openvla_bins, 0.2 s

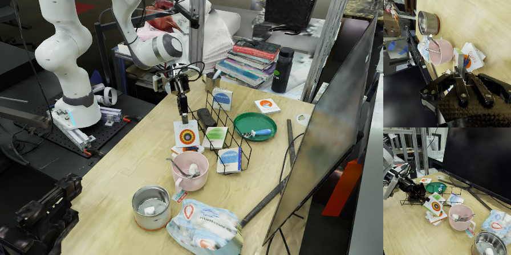R -26 -24 1126, 14 98 -16, -10 18 98, 14. Camera 832, 0 -76 -65

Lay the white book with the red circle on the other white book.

128 133 132 128 126 126 0
